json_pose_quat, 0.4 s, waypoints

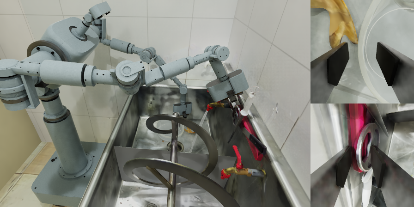R 834 -137 519, 54 -1 -84, -84 1 -54, 32. L 619 270 57, 2 -19 -98, -88 -46 7, 45. Camera 520 -863 1018, -8 82 -56, 100 10 0
{"right": {"position": [0.834, -0.137, 0.519], "rotation": [0.197, -0.674, 0.682, -0.202], "gripper": 0.032}, "left": {"position": [0.619, 0.270, 0.057], "rotation": [0.075, 0.853, -0.513, 0.060], "gripper": 0.045}}

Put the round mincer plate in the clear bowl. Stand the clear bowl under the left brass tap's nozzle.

{"right": {"position": [0.834, -0.137, 0.518], "gripper": 0.024}, "left": {"position": [0.620, 0.270, 0.057], "rotation": [0.074, 0.853, -0.513, 0.060], "gripper": 0.038}}
